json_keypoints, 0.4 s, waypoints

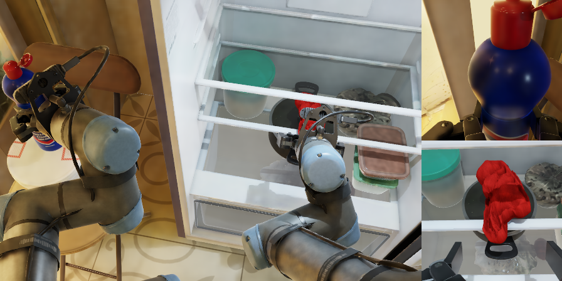R 520 -165 504, 70 0 -71, -1 -100 0, 88. L 342 393 735, 46 78 -42, 86 -51 1, 48. Camera -91 -39 1372, 54 10 -84, 19 -98 0
{"right": {"points": [435.3, -164.2, 589.3, 520.0, -110.9, 503.9, 519.3, -218.5, 503.9]}, "left": {"points": [286.5, 299.4, 785.3, 370.8, 376.1, 734.7, 312.5, 410.2, 734.3]}}

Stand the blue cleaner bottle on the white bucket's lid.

{"right": {"points": [435.3, -164.2, 589.3, 520.2, -110.9, 504.1, 519.4, -218.5, 504.0]}, "left": {"points": [291.1, 326.4, 754.9, 355.4, 415.4, 704.3, 330.9, 428.6, 704.1]}}
